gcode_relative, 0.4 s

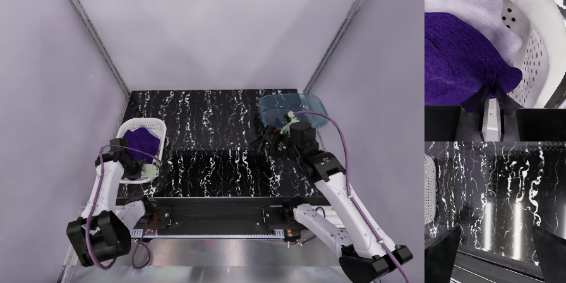R 224 -173 235, 70 40 -59, 4 -85 -53, 86. L 176 380 86, 23 -2 -97, -97 -1 -23, 9. Camera -121 10 857, 51 1 -86, 1 -100 -1

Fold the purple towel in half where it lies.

T2 G91 G1 X51.2 Y1.0 Z61.7 A0.3 B3.2 C0.4 S0.0
